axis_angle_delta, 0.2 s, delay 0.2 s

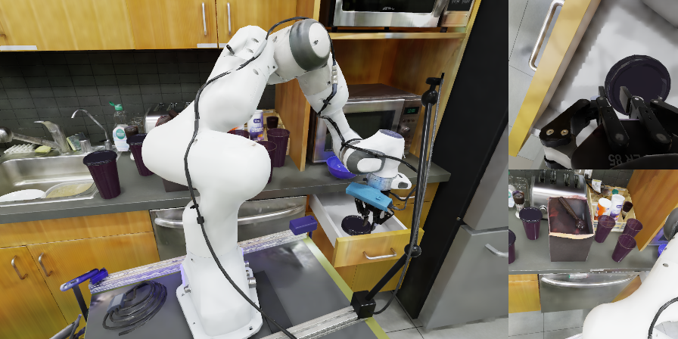R 112 -575 74, -1 0 -100, 95 32 -1, 27. Camera -459 74 710, 82 -31 -48, -35 -94 0

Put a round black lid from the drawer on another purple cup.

position: 0.1 -0.3 -1.6; rotation: -0.27 -0.94 0.23 0.5; gripper: 2.6
